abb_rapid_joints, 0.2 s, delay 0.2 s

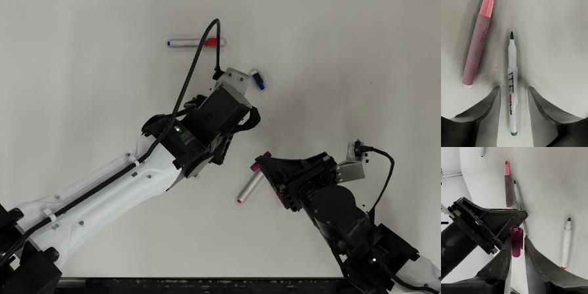R joints 45 72 17 24 16 91, 251 -77 79, 78 39 -49, -36 -35 -86, 13. L joints -45 112 72 -27 -9 -20, 301 24 22, 40 -18 -90, -40 -92 1, 28. Camera 151 5 752, 19 0 -98, 0 -100 0
T_ROB_R: MoveAbsJ [44.6,72.1,16.9,23.7,15.5,90.9], vmax, fine, tool0;
T_ROB_R: g_MoveTo 12.6;
T_ROB_L: MoveAbsJ [-45.2,111.9,71.8,-26.6,-9.0,-19.8], vmax, fine, tool0;
T_ROB_L: g_MoveTo 28.1;

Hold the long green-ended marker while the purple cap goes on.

T_ROB_R: MoveAbsJ [44.6,72.2,16.9,23.6,15.5,90.9], vmax, fine, tool0;
T_ROB_R: g_MoveTo 0.0;
T_ROB_L: MoveAbsJ [-45.2,112.6,71.8,-26.6,-9.0,-19.8], vmax, fine, tool0;
T_ROB_L: g_MoveTo 28.4;
